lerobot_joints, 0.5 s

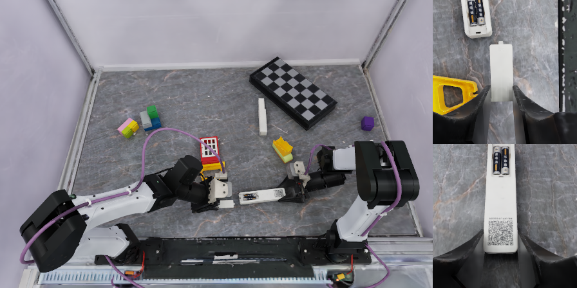R joints -1 99 33 -40 -68 -107, 180 -162 18, -10 93 -37, 99 10 0, 36. L joints -50 71 29 -7 29 29, 134 41 63, 0 -75 -66, -100 0 -1, 23. Camera -164 13 955, 49 3 -87, 0 -100 -3
{"right_j1.pos": -0.7, "right_j2.pos": 99.1, "right_j3.pos": 33.0, "right_j4.pos": -40.5, "right_j5.pos": -67.5, "right_j6.pos": -107.2, "right_grip.pos": 43, "left_j1.pos": -49.9, "left_j2.pos": 71.2, "left_j3.pos": 29.5, "left_j4.pos": -7.0, "left_j5.pos": 28.6, "left_j6.pos": 29.5, "left_grip.pos": 27}

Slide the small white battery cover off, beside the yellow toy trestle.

{"right_j1.pos": -0.6, "right_j2.pos": 99.2, "right_j3.pos": 33.2, "right_j4.pos": -40.6, "right_j5.pos": -66.3, "right_j6.pos": -106.9, "right_grip.pos": 11, "left_j1.pos": -49.2, "left_j2.pos": 71.9, "left_j3.pos": 22.6, "left_j4.pos": -1.3, "left_j5.pos": 29.9, "left_j6.pos": 32.0, "left_grip.pos": 21}
